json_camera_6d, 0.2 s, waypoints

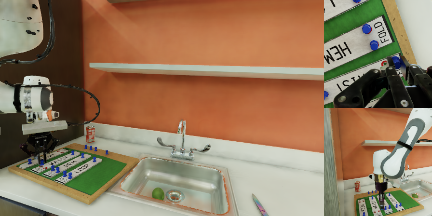R -505 220 665, -4 99 14, -69 7 -72, 12. Camera 532, 5 -99 -16
{"arm": {"position": [-0.505, 0.220, 0.665], "rotation": [0.726, 0.121, -0.676, -0.686, 0.074, -0.724], "gripper": 0.012}}

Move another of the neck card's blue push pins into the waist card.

{"arm": {"position": [-0.510, 0.226, 0.686], "rotation": [0.723, 0.155, -0.673, -0.689, 0.087, -0.720], "gripper": 0.000}}
